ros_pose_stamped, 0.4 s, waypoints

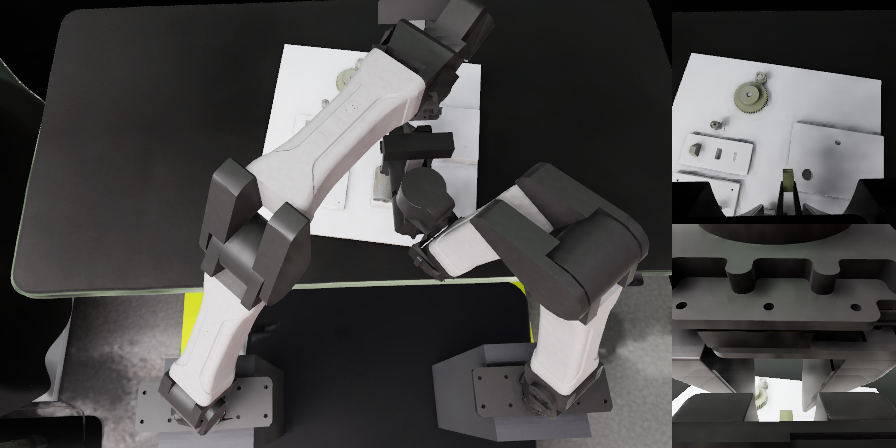R 414 -63 92, 100 1 1, 1 -100 0, 9. L 404 -59 143, 57 2 -82, 1 -100 -2, 34. Camera -8 54 786, 35 -1 -94, -4 -100 0
right_pose: {position: {x: 0.4143, y: -0.0631, z: 0.0917}, orientation: {x: -0.703, y: -0.004, z: -0.711, w: 0.002}}
right_gripper: {position: 0.0093}
left_pose: {position: {x: 0.4041, y: -0.0586, z: 0.1433}, orientation: {x: -0.953, y: 0.000, z: -0.301, w: 0.010}}
left_gripper: {position: 0.0340}

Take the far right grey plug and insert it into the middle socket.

right_pose: {position: {x: 0.4144, y: -0.0632, z: 0.0918}, orientation: {x: -0.704, y: -0.004, z: -0.710, w: 0.003}}
right_gripper: {position: 0.0000}
left_pose: {position: {x: 0.4338, y: -0.0617, z: 0.1030}, orientation: {x: -0.954, y: -0.002, z: -0.300, w: 0.005}}
left_gripper: {position: 0.0338}
